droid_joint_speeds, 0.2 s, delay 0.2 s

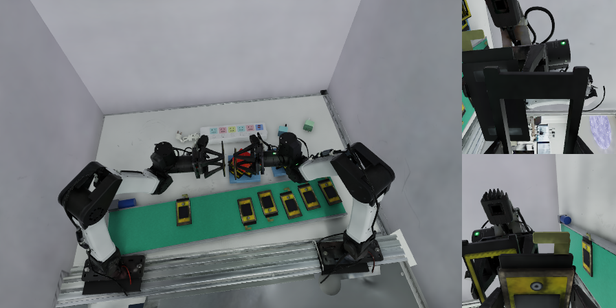R joints 34 108 47 51 -51 87, 304 -42 180, 8 99 -11, -11 -10 -99, 55. L joints -37 107 48 60 52 -91, 278 20 220, 0 -100 0, 1 0 100, 57. Camera -180 -6 967, 55 -1 -84, -6 -100 -3

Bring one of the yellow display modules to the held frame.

[0.03, -0.04, 0.02, 0.11, -0.02, 0.02, 0.58, 0.00, -0.01, 0.00, -0.01, -0.01, 0.00, 0.57]
